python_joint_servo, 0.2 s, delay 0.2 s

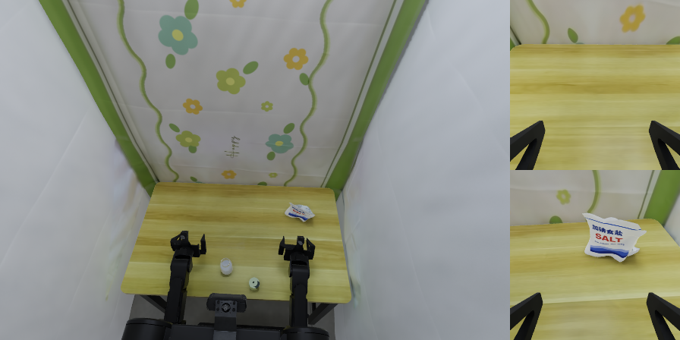R joints 2 4 -2 -114 -6 -2 43, 438 -233 128, 93 -1 -36, -3 -100 -4, 99. L joints -2 -5 1 113 5 2 -44, 440 222 116, 92 -1 -39, -1 -100 1, 99. Camera -43 -70 1219, 62 2 -78, 4 -100 1
right.servo_j([0.036, 0.074, -0.040, -1.987, -0.111, -0.028, 0.746])
right.gripper.move(0.099)
left.servo_j([-0.042, -0.085, 0.011, 1.970, 0.093, 0.027, -0.759])
left.gripper.move(0.099)

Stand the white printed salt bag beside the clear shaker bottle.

right.servo_j([-0.037, 0.165, -0.044, -1.928, -0.183, 0.076, 0.794])
right.gripper.move(0.095)
left.servo_j([-0.017, -0.111, -0.046, 2.017, 0.074, -0.036, -0.902])
